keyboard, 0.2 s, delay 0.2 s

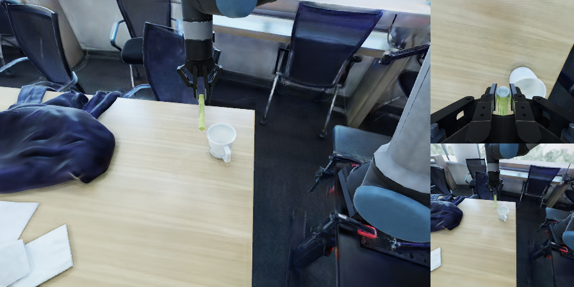R -40 384 533, 1 98 -20, 100 0 6, 17. Camera 576, 1 76 65, 100 -1 0

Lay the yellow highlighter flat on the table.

> a16 f51 s14 k5 l1 x17
